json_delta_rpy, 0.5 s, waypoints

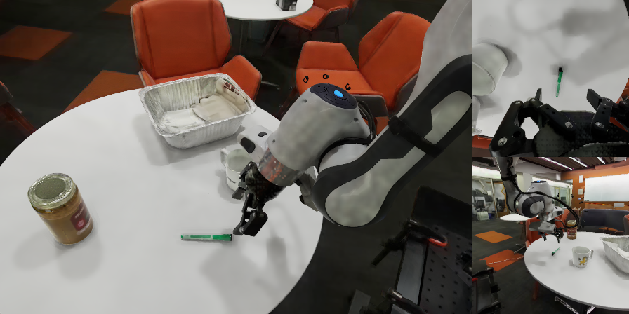R 560 135 101, 30 19 -93, -54 84 0, 88. Camera 404 474 660, 32 -63 -71, -85 -52 7

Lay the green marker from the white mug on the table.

{"arm": {"position": {"x": -7.4, "y": -1.3, "z": 4.0}, "rotation": {"roll": -0.2, "pitch": 1.1, "yaw": -0.5}}}
